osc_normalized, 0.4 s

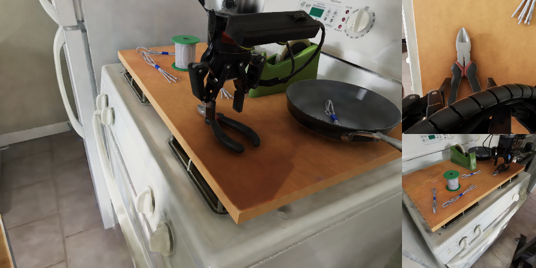R 495 -68 98, 1 0 -100, 99 -16 1, 57. Camera 175 -368 336, 55 62 -56, 77 -64 5

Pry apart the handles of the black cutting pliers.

[-0.038, -0.234, -0.010, -0.011, 0.001, 0.032, 1.00]
